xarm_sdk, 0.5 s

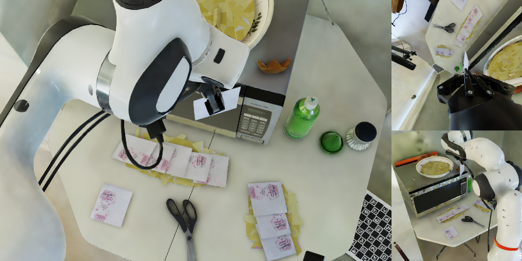R 686 -106 486, 14 -21 -97, 76 65 -3, 2. Camera 372 -212 1218, 31 14 -94, 38 -92 -2
arm.set_servo_cartesian([685.5, -106.3, 485.6, -178.1, 14.6, 130.8])
arm.set_gripper_position(18)

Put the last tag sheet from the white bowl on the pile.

arm.set_servo_cartesian([621.1, -75.6, 456.2, -170.2, 18.0, 125.9])
arm.set_gripper_position(4)
